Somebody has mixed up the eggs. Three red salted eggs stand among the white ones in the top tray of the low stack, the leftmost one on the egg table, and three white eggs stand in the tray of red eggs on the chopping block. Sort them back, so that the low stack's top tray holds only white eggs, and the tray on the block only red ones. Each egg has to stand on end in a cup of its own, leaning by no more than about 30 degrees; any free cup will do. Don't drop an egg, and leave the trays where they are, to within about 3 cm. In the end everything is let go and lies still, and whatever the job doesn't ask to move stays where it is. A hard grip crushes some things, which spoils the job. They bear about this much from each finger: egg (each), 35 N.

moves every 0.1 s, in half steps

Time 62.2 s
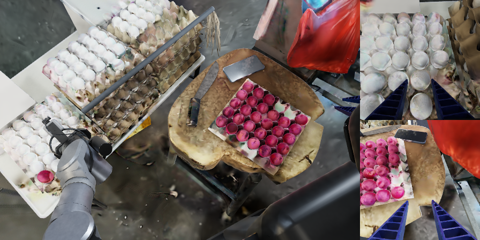C566 R630682349453571553575500566044e682576277 L395702326443565550566500575046e452615241

L488448477
L480468451
L470490422498504499500
L467502415498506499500
L462506408
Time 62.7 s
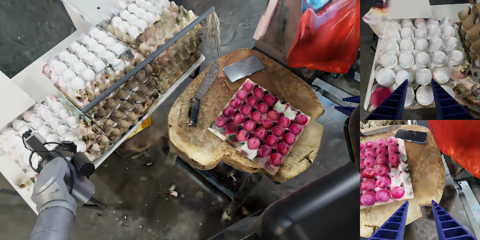C566 R630682349453571553575500566044e682576277 L388697311444565551568500573046e449607230

L464506409500504500500
L470502422
L470504429
L478500452500502500500
L481500461
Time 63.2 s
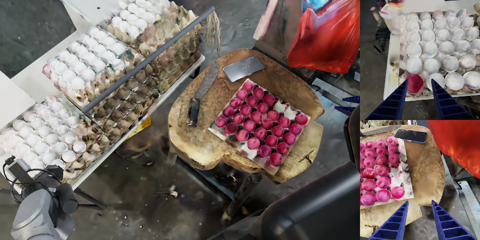C566 R630682349453571553575500566044e682576277 L381698294446565553570500572046e449605220

L491498480
L495498492
hold
hold
L499498502499496497500
L497500501496490495500
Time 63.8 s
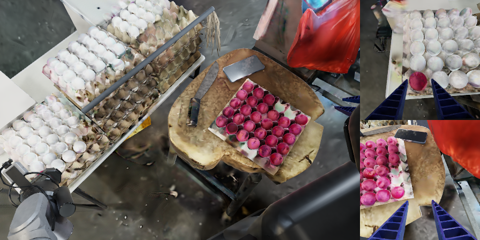C566 R630682349453571553575500566044e682576277 L380698292445567551568500573046e449604220

L495500501492482493500
L497504501492474490500
L500504504491470488500
L500506504490468485500
L495502504492468486500
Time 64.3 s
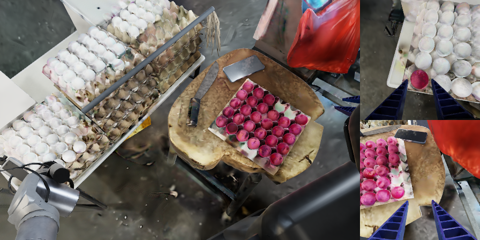C566 R630682349453571553575500566044e682576277 L379699292443576531548500588046e448601230

L496504502492470486500
L497502501494476490500
L496500502497482493500
L497510501499490495500
L501520503
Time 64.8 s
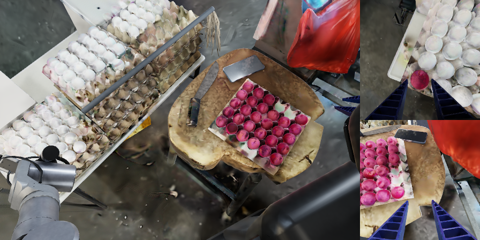C566 R630682349453571553575500566044e682576277 L378701292444581519533500594046e449604237

L502526501
L503528499
L501524498
L502520497
L501512498
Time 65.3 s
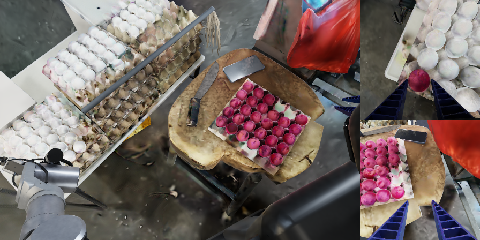C566 R630682349453571553575500566044e682576277 L379707292444581519533500594046e450607239

L501506498
L503504499500500500494
L503504499500500500494
L504504500498502499487
L504502500498500499487
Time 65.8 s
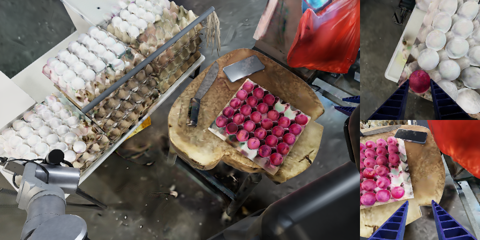C566 R630682349453571553575500566044e682576277 L378707292444580520533500594040e450608239

L504502500499500497494
L504502500499500497494
L503496499500500500494
L502490501500500500504
L502492501
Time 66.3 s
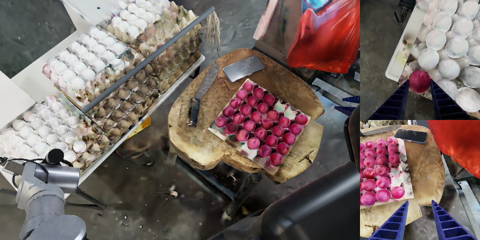C566 R630682349453571553575500566044e682576277 L379706292444581519533500594040e450607239

L499496502
L499496502
L499496502
L499496502
L499496502
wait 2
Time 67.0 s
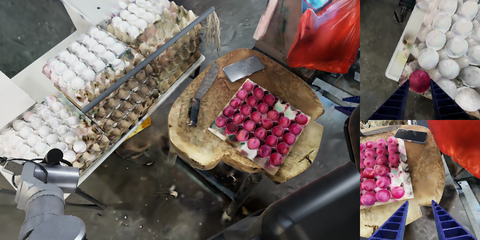C566 R630682349453571553575500566044e682576277 L379706292444581519533500594040e450606239

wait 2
L499482502
L499466502
L499444502
L503432502
L524430507502506501500
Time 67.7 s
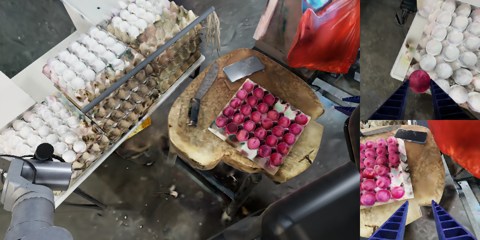C566 R630682349453571553575500566044e682576277 L379694292444581519533500594040e449599234

L546440513502512501500
L587468519502524501500
L615486526501532503500
L640502530500538500500
L646502533502542501500
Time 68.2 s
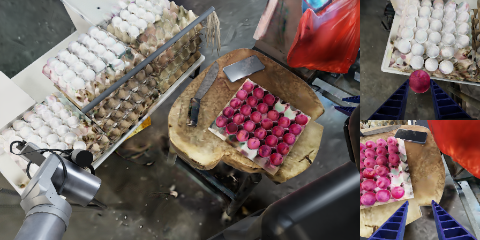C566 R630682349453571553575500566044e682576277 L404687298448579534555500583040e449589224

L646502536502544501500
L645504538502546501500
L643504541503548502500
L641506540503548502500
L642506543502548501500
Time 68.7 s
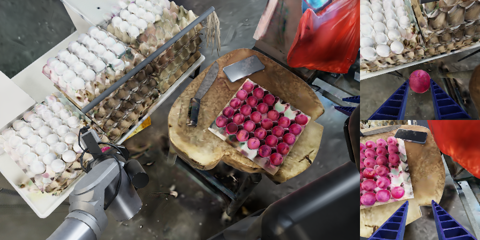C566 R630682349453571553575500566044e682576277 L439687308465576555585501553040e449589223

L641504544503548499500
L640502546504550500500
L640502546504550500500
L643502545504550500500
L641502544504548500500
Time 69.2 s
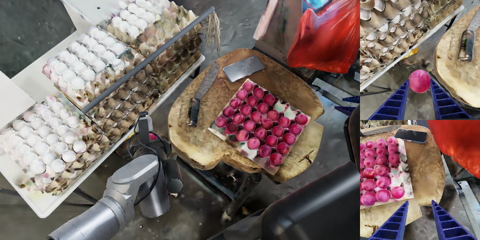C566 R630682349453571553575500566044e682576277 L475687320492574567599501512040e449595232

L641504544504548498500
L638502545504550498500
L634502545505548499500
L633502546505546499500
L636504546503542499500
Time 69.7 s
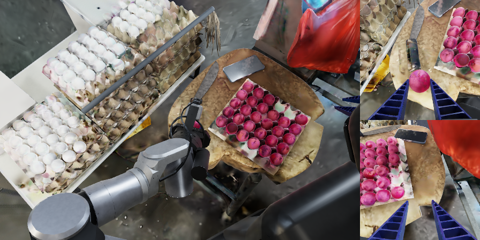C566 R630682349453571553575500566044e682576277 L511688331522571567595500469040e453601250

L633502546504536500500
L633502546505532499500
L633502546504530498500
L634500549504524498500
L632502548504520498500
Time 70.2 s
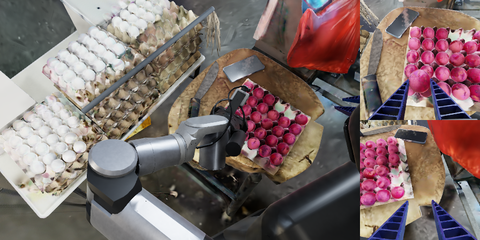C566 R630682349453571553575500566044e682576277 L546688343541569560583500444040e467607273

L632502548504516498500
L633500551507514497500
L629498549507512497500
L623500548504510498500
L605498542504508498500
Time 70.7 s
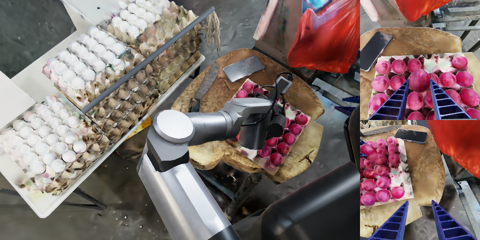C566 R630682349453571553575500566044e682576277 L579689354549565557576500435040e490612289

L586498535504508498500
L559502526
L542500520
L517502510
L505500503
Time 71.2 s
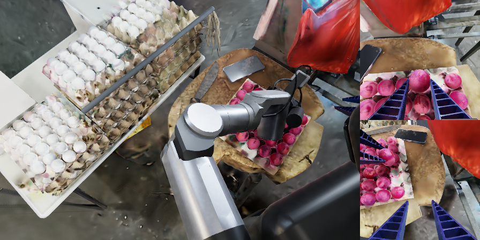C566 R630682349453571553575500566044e682576277 L591688358552564557574500433040e502613293

hold
hold
L500516500
L502530501
L501550498
L501558498
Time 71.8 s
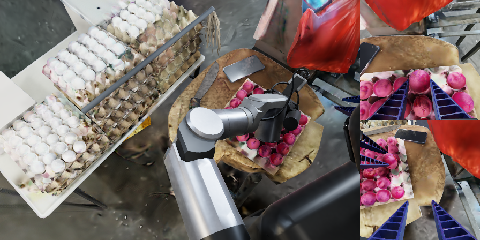C566 R630682349453571553575500566044e682576277 L591695359552564557574500433040e503618293

L499560497
L501554498
L500540500
L500530500
L500516500
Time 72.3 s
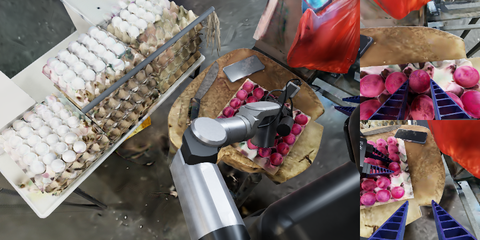C566 R630682349453571553575500566044e682576277 L591705359551564557574500433040e506625291

L501508498
L501504498500502500514
L499504497500502500505
L498504499
L495504501
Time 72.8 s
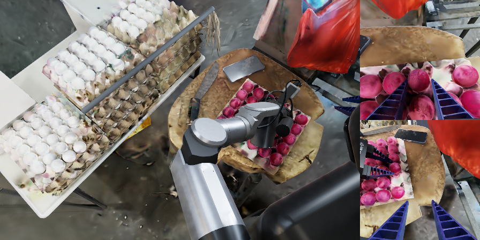C566 R630682349453571553575500566044e682576277 L592705358552564556573500432045e506625291

L497504501
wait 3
L499488502
L499474502
L500448500
L503430499
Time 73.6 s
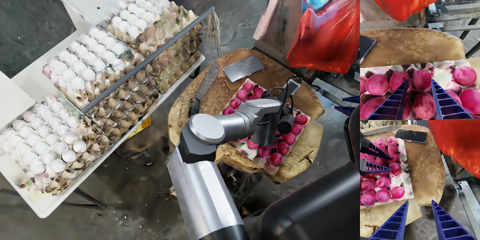C566 R630682349453571553575500566044e682576277 L590700359551565557574500433044e503621291

L497426482501502498525
L483432466501502498525
L465448442499502497514
L452458427
L455470427
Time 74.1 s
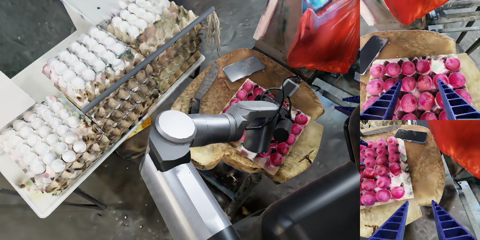C566 R630682349453571553575500566044e682576277 L579687348551564557575501433068e489613289

L465474437
L478480454
L484484467
L497490482
L503494490
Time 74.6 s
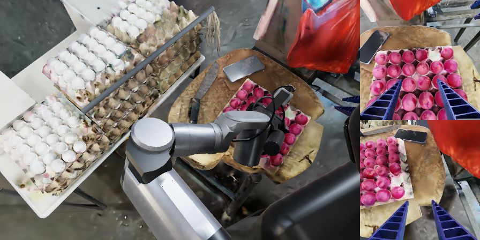C566 R630682349453571553575500566044e682576277 L573684341551564557574500433068e480611284

L508496495
L507494497
L507494497
L507494497
L505496496
L504498498
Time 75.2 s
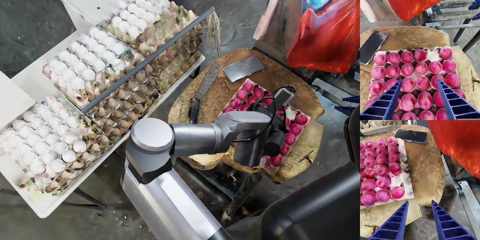C566 R630682349453571553575500566044e682576277 L574683340552564557574500433068e480611284

hold
hold
hold
hold
hold
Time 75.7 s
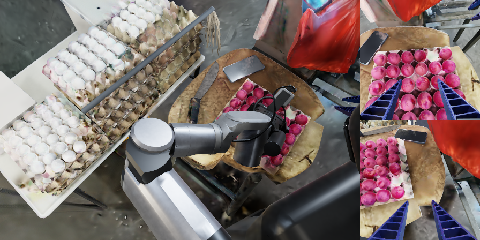C566 R630682349453571553575500566044e682576277 L574683340552564557574500433068e480611284

hold
hold
hold
hold
hold
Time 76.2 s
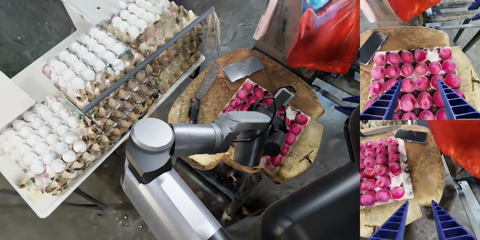C566 R630682349453571553575500566044e682576277 L574683340552564557574500433068e480611284

hold
hold
hold
hold
hold
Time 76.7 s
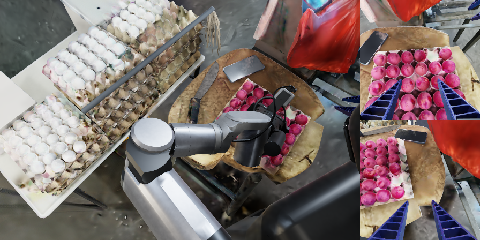C566 R630682349453571553575500566044e682576277 L574683340552564557574500433068e480611284

done
